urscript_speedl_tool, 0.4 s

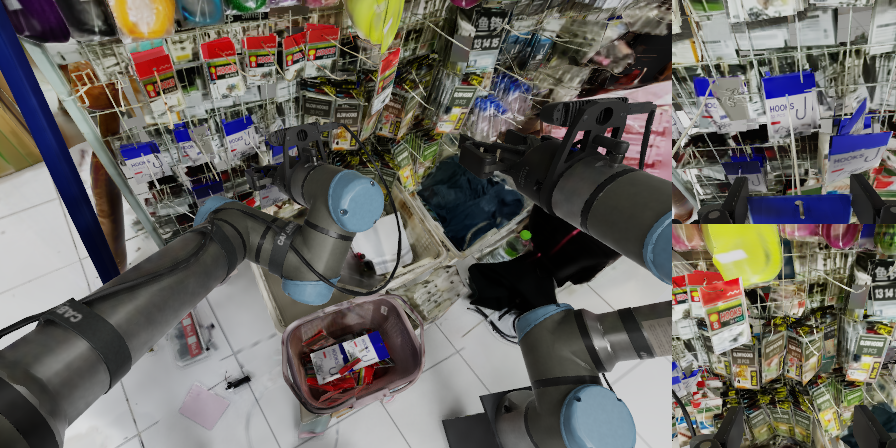R 260 353 393, -20 43 88, 98 0 22, 75. L -83 537 479, -47 54 70, 86 11 49, 69. Camera 1229, 8 84 54, 100 -9 0

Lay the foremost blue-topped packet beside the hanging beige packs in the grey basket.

speedl(in_tool([0.000, 0.000, 0.000, 0.00, 0.00, 0.00]), a=5) # right
rq_move(38) # right
speedl(in_tool([-0.051, 0.022, -0.125, -0.19, -0.55, -0.01]), a=5) # left
rq_move(103) # left
